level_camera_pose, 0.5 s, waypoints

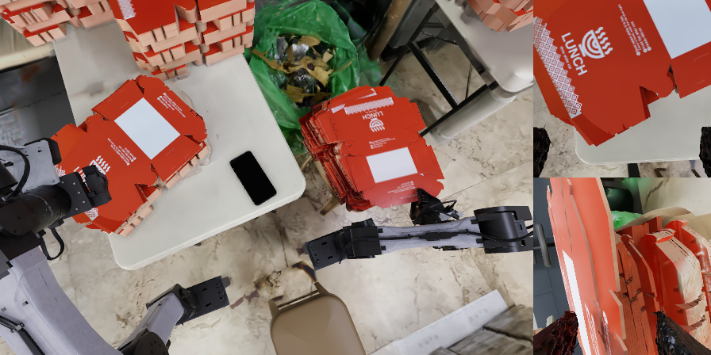R 538 985 209, -4 44 90, -3 90 -44, 50. L -353 513 123, -18 87 46, 94 0 35, 94. Camera 984, 0 96 27, 100 0 0
R635746302496544590497590456050 L412628281482587546594500535094

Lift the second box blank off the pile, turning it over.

R634749304499544590500590456050
